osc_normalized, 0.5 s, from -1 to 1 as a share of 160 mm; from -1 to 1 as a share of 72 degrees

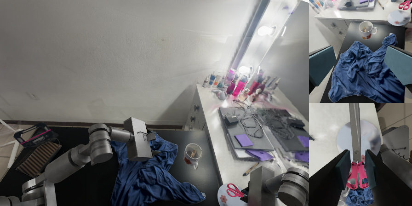R 223 -398 100, 4 6 -100, -87 49 0, 23. L 399 -9 239, 28 -59 -76, -96 -23 -18, 82. Base. Camera 78 -1 821, 69 -2 -72, -1 -100 1

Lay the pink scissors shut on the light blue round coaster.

[-0.024, 0.019, -0.451, 0.007, 0.007, -0.006, 1.00, 0.000, 0.000, 0.000, 0.000, 0.000, 0.000, -1.00, 0.000, 0.000, 0.000]
